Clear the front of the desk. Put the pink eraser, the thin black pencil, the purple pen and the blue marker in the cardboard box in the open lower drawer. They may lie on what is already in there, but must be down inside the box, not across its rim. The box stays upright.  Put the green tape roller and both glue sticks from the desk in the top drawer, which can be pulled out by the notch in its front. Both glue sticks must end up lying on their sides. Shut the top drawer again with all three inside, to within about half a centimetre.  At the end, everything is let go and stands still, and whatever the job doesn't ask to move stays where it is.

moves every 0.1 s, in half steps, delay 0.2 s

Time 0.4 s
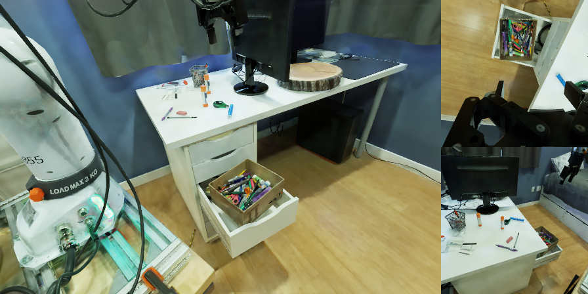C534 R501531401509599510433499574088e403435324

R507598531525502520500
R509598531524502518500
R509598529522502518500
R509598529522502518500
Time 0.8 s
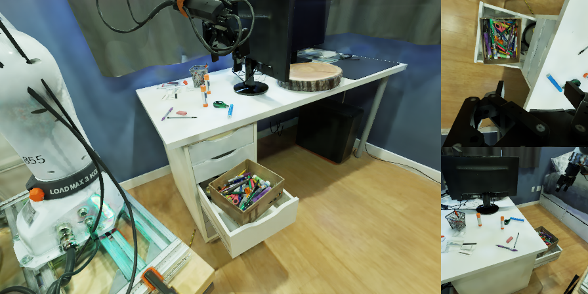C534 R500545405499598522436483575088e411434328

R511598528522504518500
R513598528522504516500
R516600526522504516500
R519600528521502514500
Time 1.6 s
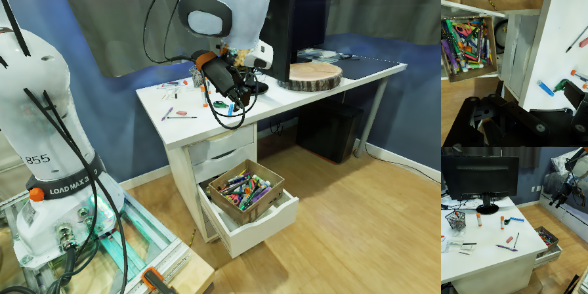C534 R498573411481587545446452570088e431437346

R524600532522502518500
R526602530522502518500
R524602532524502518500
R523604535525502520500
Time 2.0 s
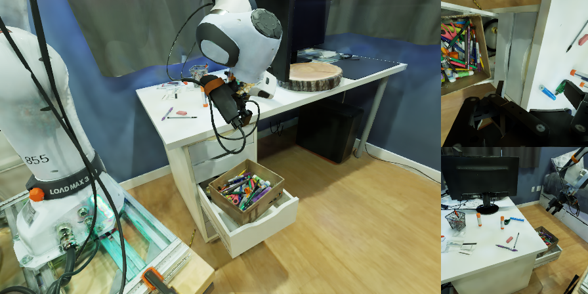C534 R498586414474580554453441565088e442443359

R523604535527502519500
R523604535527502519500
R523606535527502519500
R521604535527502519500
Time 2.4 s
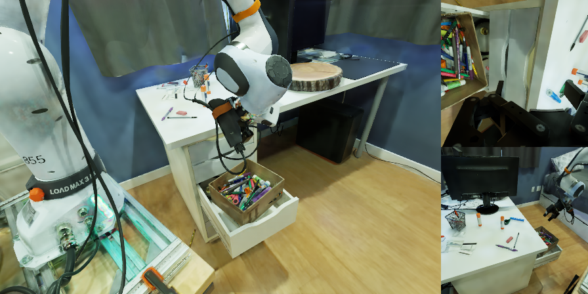C534 R499600417468570563461429559088e456454369

R520604538527504519500
R520604538529504518500
R516600545529504520500
R511596551531506520500
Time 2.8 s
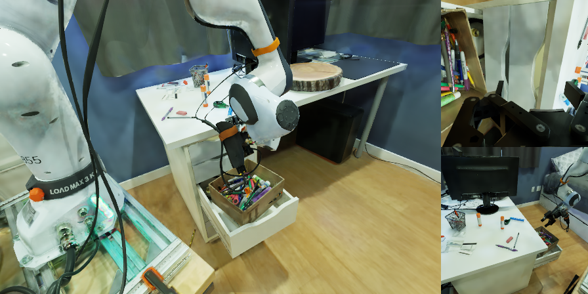C534 R499614420462559571470420551088e469469373

R505588563528504517500
R500578569527504513500
R503556558519502509500
R500538556516502506500
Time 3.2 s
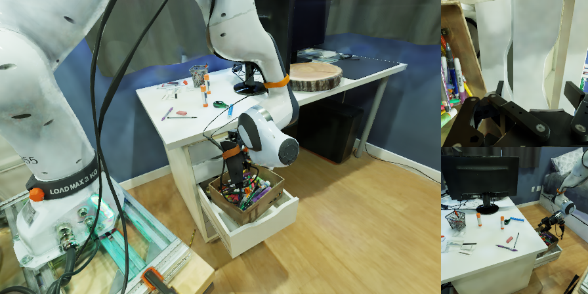C534 R498627426458547578479412542088e479485374

R502526554514502504500
R501516552513502502500
R502514548513502502500
R504508534511502501500
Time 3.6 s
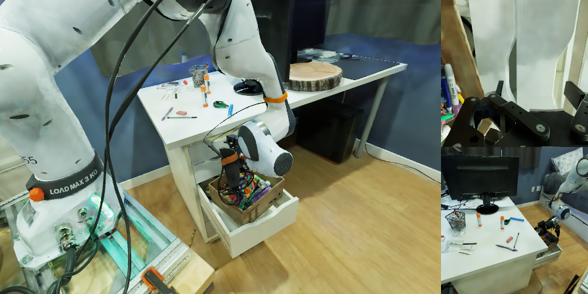C534 R495634433456541580483409537088e482495376

R504508528511502501500
R506506525509502502500
R506504525509504502500
R504504528509504502500
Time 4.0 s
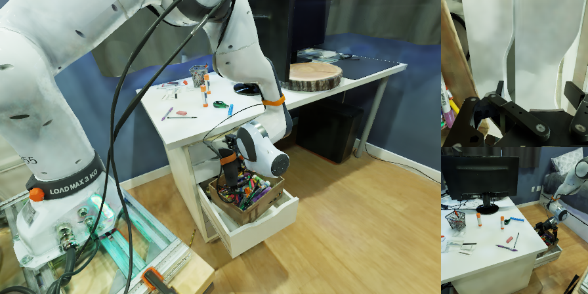C534 R494636437456538581484408535088e482498377

R502504529509504502500
R502504527508502500500
R504504522508502500500
R507502517508502500500
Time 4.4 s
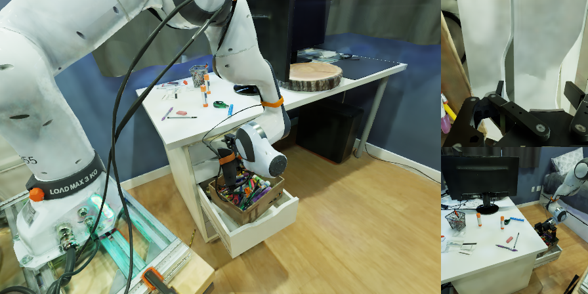C534 R492636440456537582485407533088e482499377

R510502514506502498500
R510500512506502498500
R510500512506502498500
R510500512506502500500
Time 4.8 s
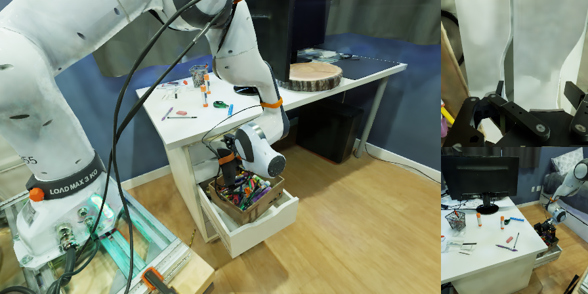C534 R492637441456536582485407533088e482500377

R507500510506502500500
R506500505
R502500501
hold
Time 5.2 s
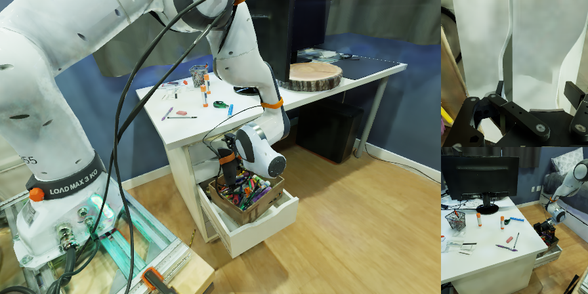C534 R493637442456535583485406531088e483501377

hold
hold
hold
hold
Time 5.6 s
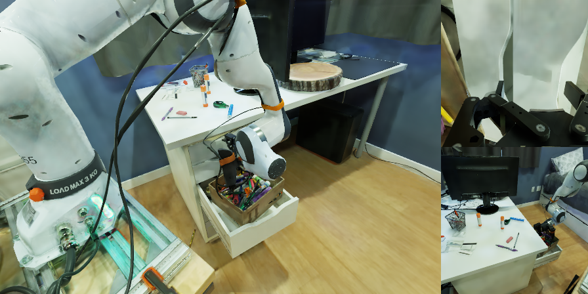C534 R493637442457533584485406530088e483502377

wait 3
R496500514
R490500528
R486504536
R484508536
R485516532
R488522529493500498500
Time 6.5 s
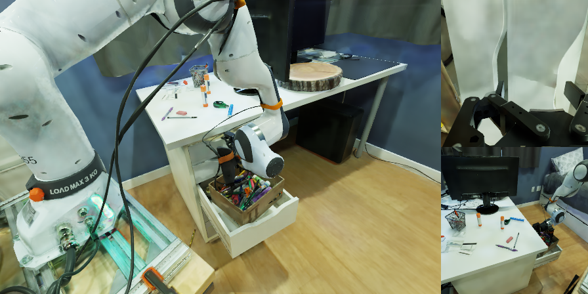C534 R492636446457531584486405528088e483502377

R489526526493500498500
R487526527
R490528524
R494530516
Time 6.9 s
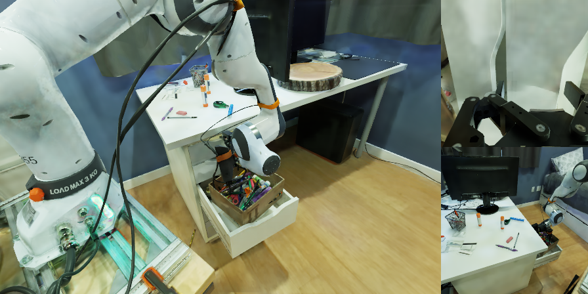C534 R490637449457532584485405529088e482502379

R498530509
R502532501
R508528493
R512524486
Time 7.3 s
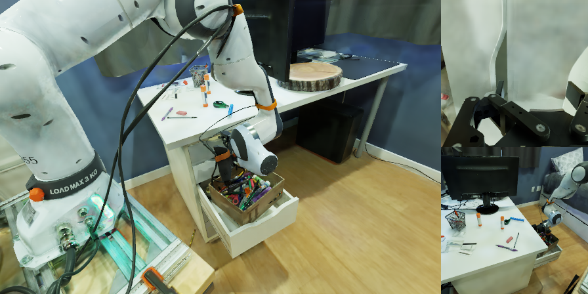C534 R489639451456532584485405528088e482504380

R518522471491500497500
R525522459488500493500
R535522437481500491500
R546522417473500487500
R558520395464502484500
R564520380456502480500
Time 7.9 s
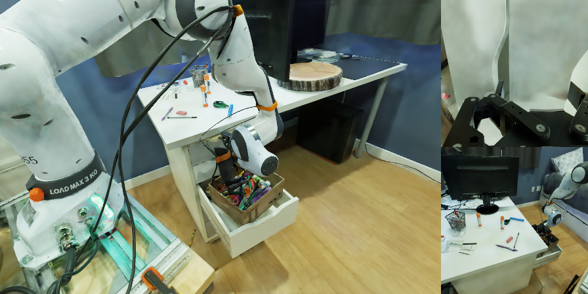C534 R490639450456532584485405529089e482504379

R553520400461502483500
R551518399459502481500
R548518398457502482500
R542518406457500484500
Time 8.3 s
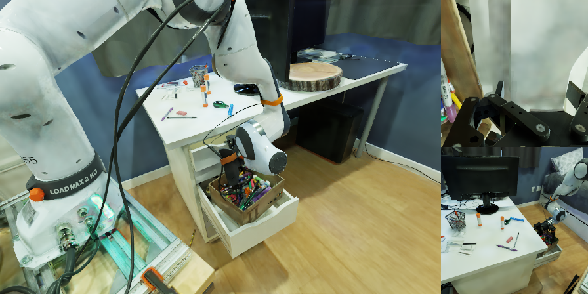C534 R496639439459543580479410538089e481498378

R546516396455500482500
R548516389453500483500
R542516397457500484500
R547514392455502482500
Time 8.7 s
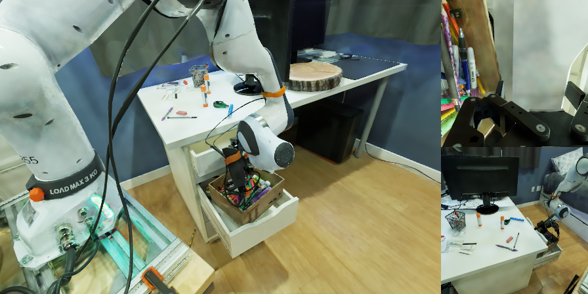C534 R502639429463555574473417548089e480492378

R549512385454502480500
R541512395457502484500
R544512390455500482500
R547510385455500482500
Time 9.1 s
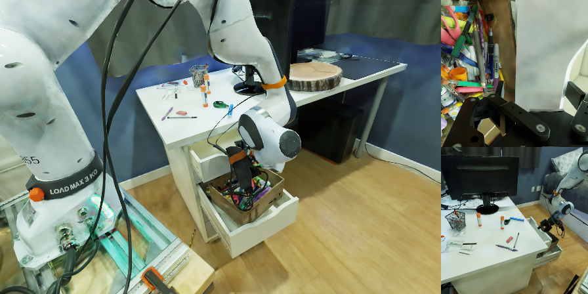C534 R507638419467567566468426559089e478487378

R540510396457500484500
R542508391457502482500
R545506386455502482500
R533508402462500484500
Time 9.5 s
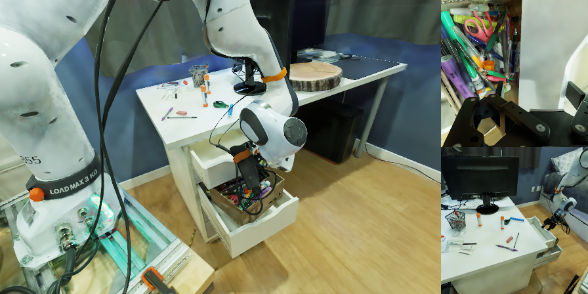C534 R513638408472577557464437568089e475483379

R534506404462500484500
R532504405462500486500
R528502408462500486500
R526500413465500488500
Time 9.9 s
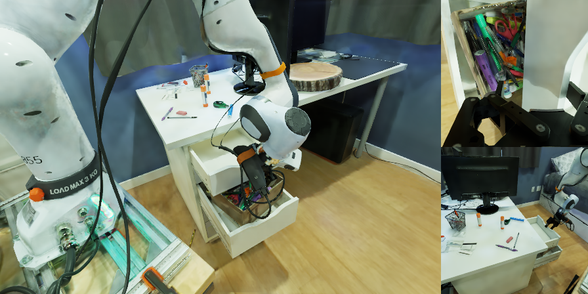C534 R519638399478586547460448576089e473480380

R519500423472500490500
R514500435474500491500
R508480445474502491500
R504462453472502490500
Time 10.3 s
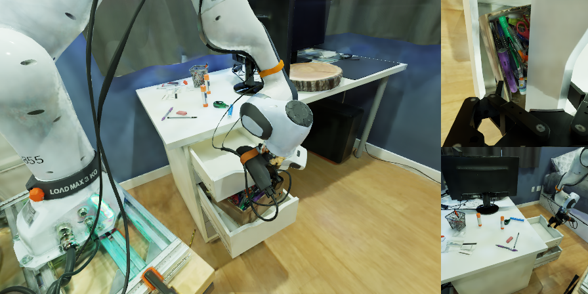C534 R522638391482591538458458580089e472479381

R500426460462500484500
R497390470454500479500
R491364484448500474500
R484350501448502472500
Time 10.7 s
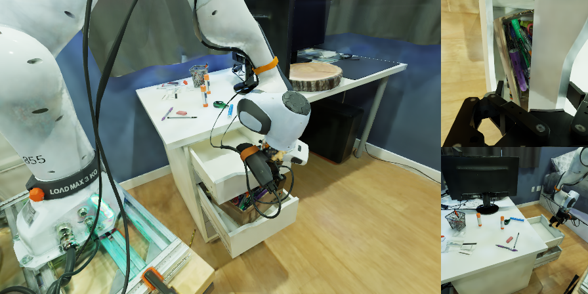C534 R524635387486595527456470585089e467477383

R475384506464502479500
R475426501481504487500
R481464485492504494500
R495480468494504495500
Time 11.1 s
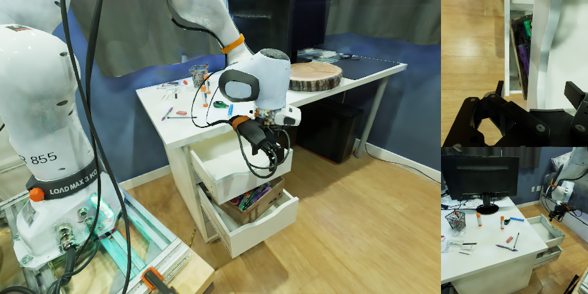C534 R524618389497600505453494588089e452466389

R501484470494504495500
R502484480
R498486494
R496488501
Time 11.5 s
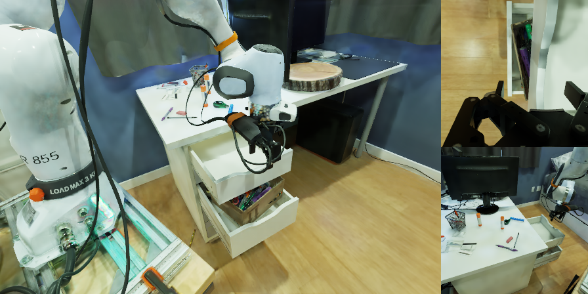C534 R523616387498600502454497589089e448464389

R497490503
R497496503
R497500503
R499504502
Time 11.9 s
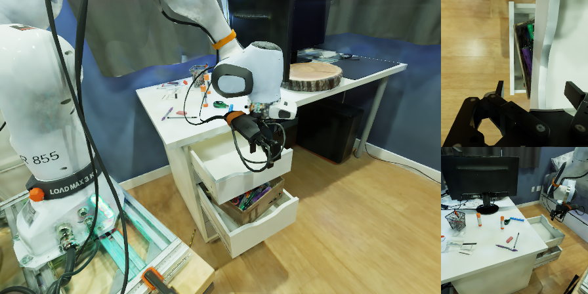C534 R523614386499600502455498589089e448462388

R499504502
R501504502
R502504499
R502504499
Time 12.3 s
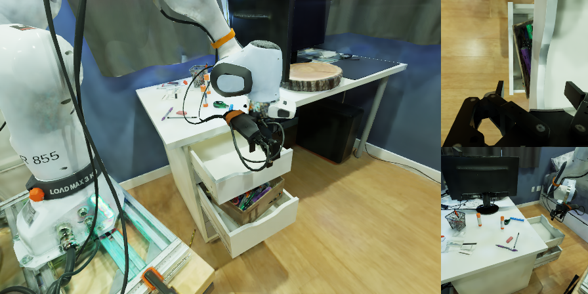C534 R522614386499600502455498589089e448461387

R503504497
R501504498
R501504498
R498488509504492499500
R494470521508486498500
R482438545515474493500
R472410565524464491500
R461398577529460491495
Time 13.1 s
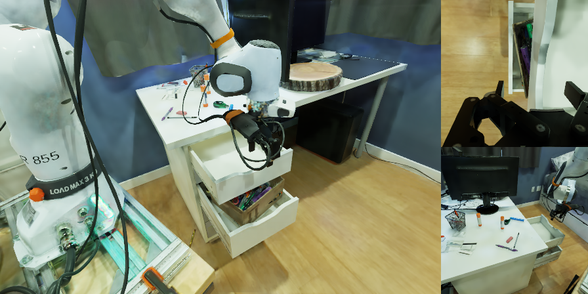C534 R523613388500600502452498588089e447460386

R453396579531460493495
R450404576531460493495
R451414573529460491500
R451426573527462492500
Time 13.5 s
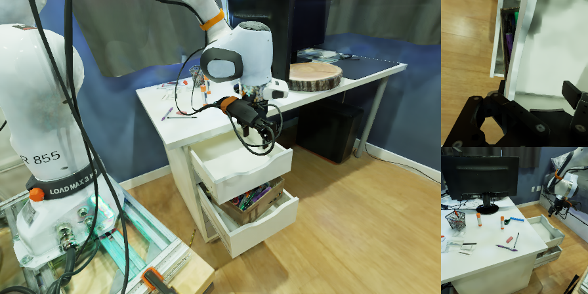C534 R520602399504599513437492577083e442452379

R452436575526462490500
R455446578528464489500
R455452580528464489500
R457460580526464490495
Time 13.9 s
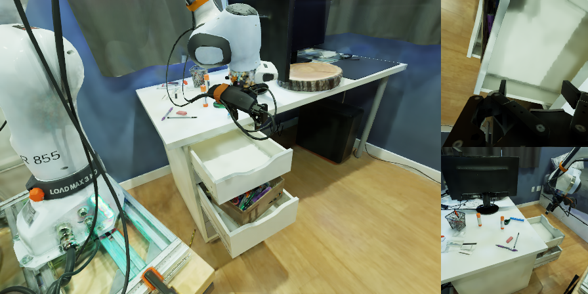C534 R513592411504597525423487563082e438445370

R460466581526466490495
R460472583526466490495
R462478587526466490500
R465482592526468490500
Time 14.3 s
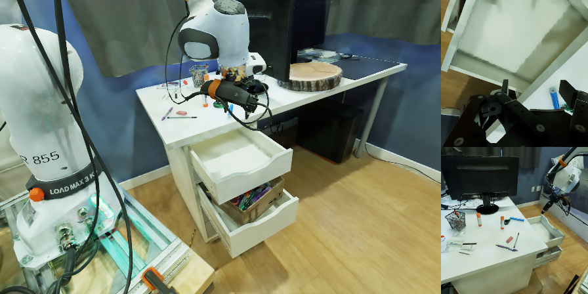C534 R506588423503593537413484546077e435443367

R469484597527468492500
R470486601527468492500
R471492603527466492500
R473496604525466492495
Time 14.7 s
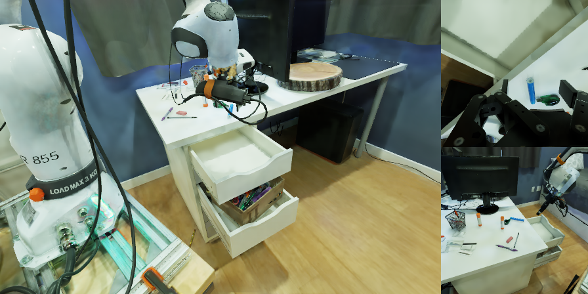C534 R499586435501589546406485530077e434443368

R473502604525468492495
R476504606525468492495
R474504608527468492500
R474504608527468492500
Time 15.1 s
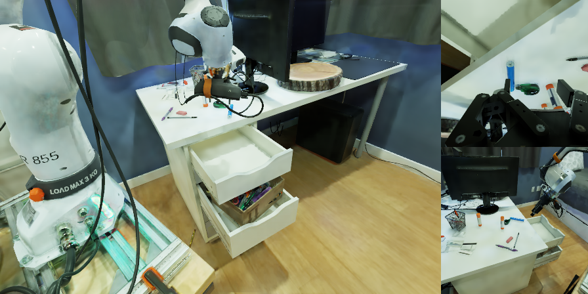C534 R492584448496584554402486513071e433444370

R475504610527468492500
R475502610526468490500
R478502607526470490500
R489502587521476494500
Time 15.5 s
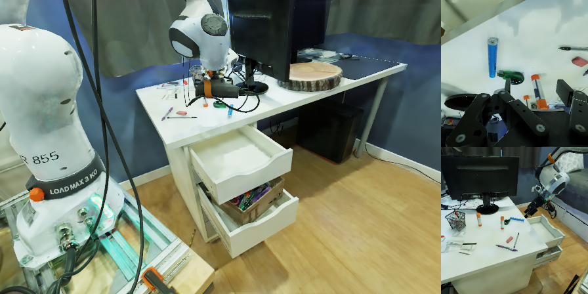C534 R485585460489578561401489496070e434447375

R492502578521480494495
R495500573519482494495
R494498569519484494500
R494498564517486495500
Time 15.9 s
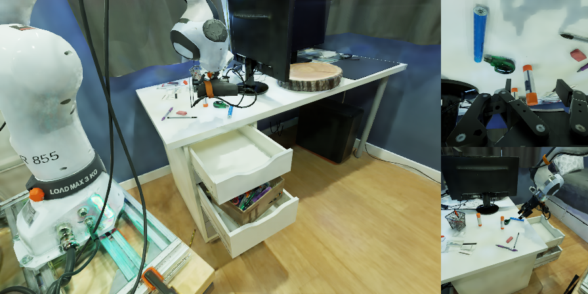C534 R481585470484575565402493483066e435449379

R498498555516488497500
R500498548514490498500
R501496546514492498500
R501496546514492498500
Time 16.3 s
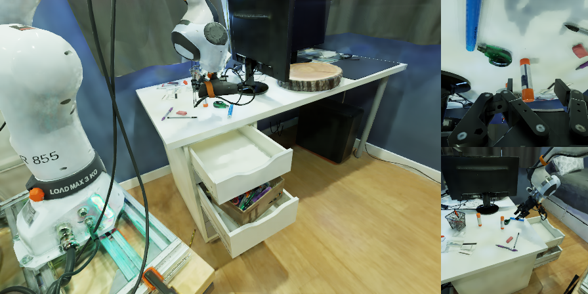C534 R479585476481572566403496477064e436451381

R501496546514492498500
R501496544514492498500
R501496544514492498500
R503496539514494498500
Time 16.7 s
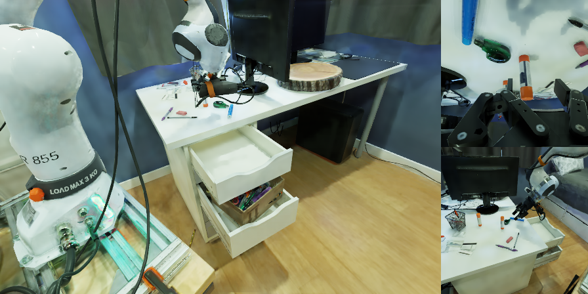C534 R478585479479571567404497474064e436452382

R504496534512496498500
R507496529512496498500
R506494527510498499500
R508494527510498499500
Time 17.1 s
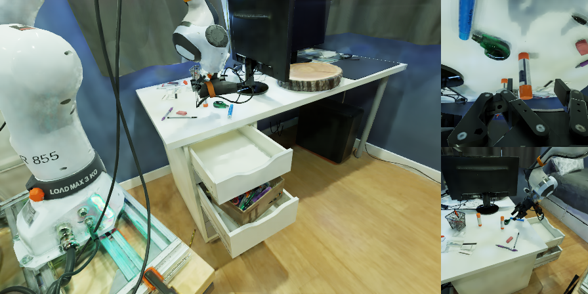C534 R477586480478570568404498471064e436453383

R508494527510498499500
R507496523508498500500
R507500515506498500500
R506502506
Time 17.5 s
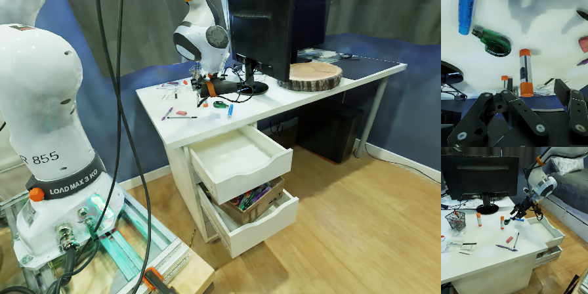C534 R477585483478569569404499471064e437453384

R506500500
R504498499
hold
R498496499
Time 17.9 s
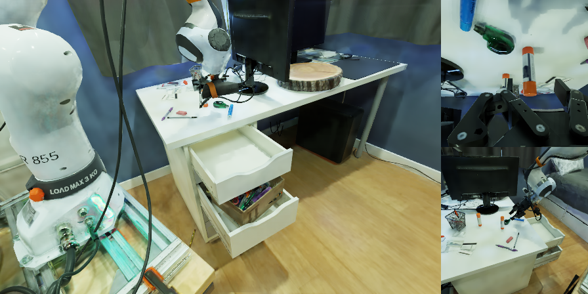C534 R478585484478567571405500470064e438454385

R497498497
R497498497
R497498497
R497498497
R497498497
R497498497
R490508509
R486516521
R479534540
R478552557
R482564564
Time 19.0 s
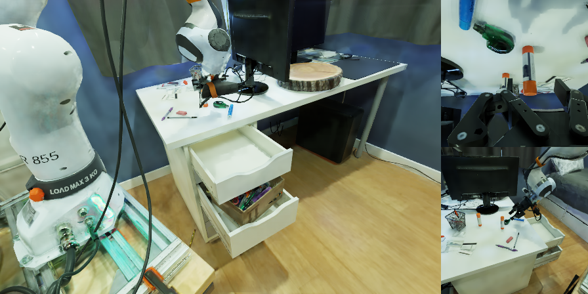C534 R477585485477567571405499470064e437455386

R487570567
R495566560
R501558552496504495500
R506544540496504495500
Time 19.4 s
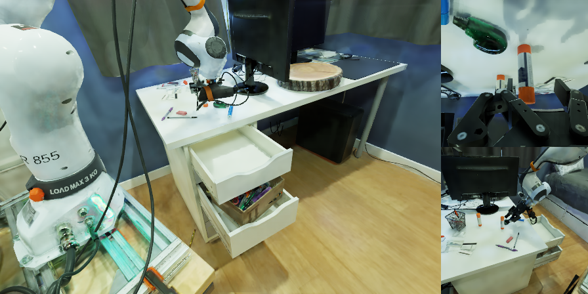C534 R472591492475566571405498469064e438460391

R507534531496504495500
R509522522498504494500
R509516516499504496500
R510512512497504497460
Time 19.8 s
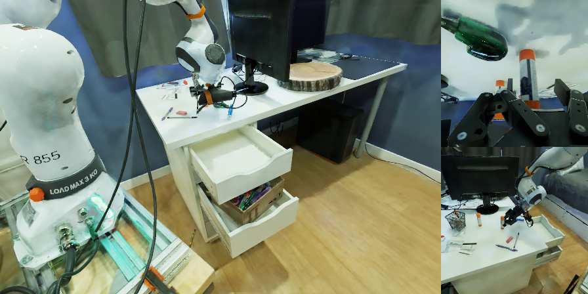C534 R471597497475566571405498469064e438465395

R509510508497504497460
R509510508497504497460
R508512506497504497460
R504510507497502497460
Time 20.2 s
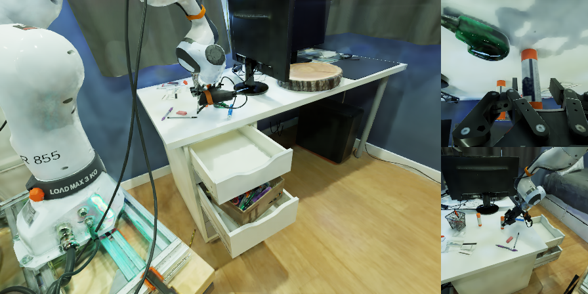C534 R472597498476566571405499469047e438465396

R502508506498502499468
R501506502498502501474
R502506499498500501474
R501494498498500501474
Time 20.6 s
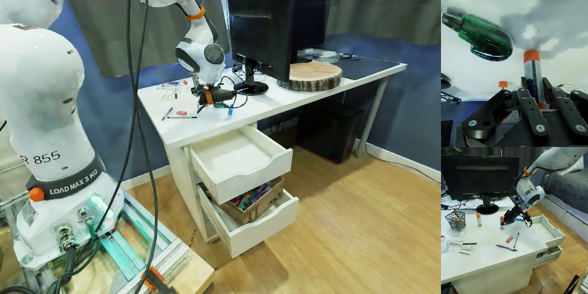C534 R472597499478567571405500470027e438466396

R501482498
R501464496
R499448496
R496440495
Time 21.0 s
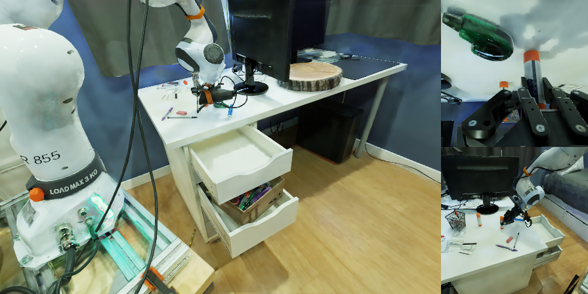C534 R473597499478567571404500471027e438466396

R494436494
R491446490
R490460486
R487470483
